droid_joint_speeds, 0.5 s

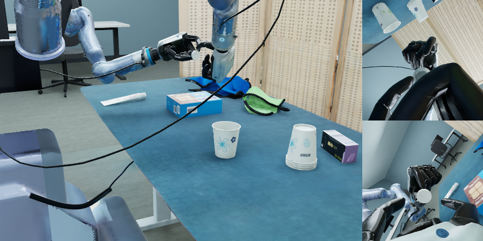R joints 93 -72 -38 -66 -114 48 181, 440 -31 229, -17 98 9, 52 17 -84, 55, tips 2 92 122, -7 137 145, -19 81 100, -37 87 96, -48 85 69. L joints -43 -116 -17 -63 87 81 -20, 430 9 229, 16 -98 -9, 83 9 54, 25, tips 1 96 113, 16 120 143, 23 81 93, 34 84 74, 48 88 61. Camera -38 -1046 403, 36 88 -31, 93 -37 0

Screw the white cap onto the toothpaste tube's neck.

[0.08, 0.00, 0.03, -0.10, 0.06, -0.10, -0.03, 0.55, 0.001, 0.005, -0.007, -0.001, -0.009, -0.001, 0.000, 0.000, 0.000, 0.000, 0.000, 0.000, 0.000, 0.000, 0.000, 0.00, 0.00, 0.00, 0.00, 0.00, 0.00, 0.00, 0.78, 0.000, 0.000, 0.000, 0.000, 0.000, 0.000, 0.000, 0.000, 0.000, 0.000, 0.000, 0.000, 0.000, 0.000, 0.000]
